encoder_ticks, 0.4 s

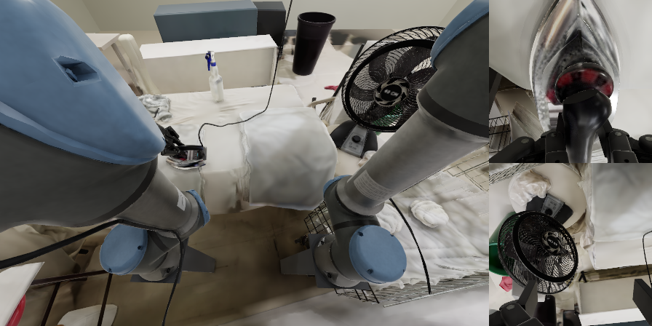R joints 1 -93 28 -23 -62 88, 261 -538 721, 47 3 -88, -3 100 2, 87. L joints -51 -80 -135 -66 63 -55, 392 294 118, 15 -46 -87, 99 13 10, 31. Camera -49 3 660, 57 3 -82, 3 -100 -1
2059,990,2362,1783,1344,3053,87,1464,1142,512,1293,2768,1420,31

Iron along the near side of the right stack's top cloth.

2059,990,2362,1783,1344,3053,88,1498,1112,517,1244,2718,1485,43
